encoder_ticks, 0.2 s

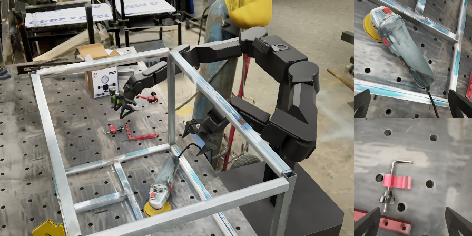R joints -72 25 75 -53 -73 -20 51, 700 -221 80, 57 5 -82, 12 -99 2, 74. L joints 75 -53 -63 105 104 67 -47, 529 293 217, 60 -15 -78, 28 -88 39, 89. Camera 996 1425 1175, -28 -78 -56, -94 34 0
1228,2333,2900,1446,1217,1825,2633,74,2899,1439,1335,3243,3235,2806,1516,89

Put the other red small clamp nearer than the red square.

1230,2393,2915,1380,1222,1917,2651,76,2899,1439,1335,3243,3235,2806,1516,90
